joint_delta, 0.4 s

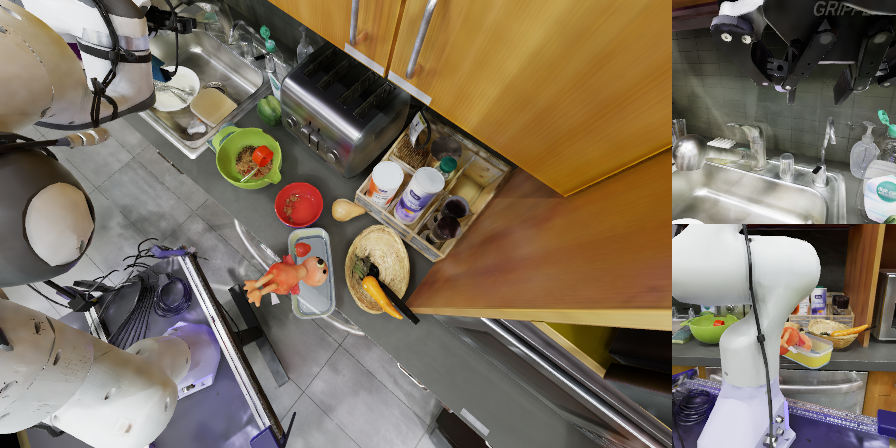R joints 33 20 26 -104 -81 156 87, 433 649 304, 65 47 -60, 58 -82 -1, 46. Camera 365 -107 806, 17 23 -96, 83 -56 1

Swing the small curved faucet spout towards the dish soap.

R490485507477527491486541
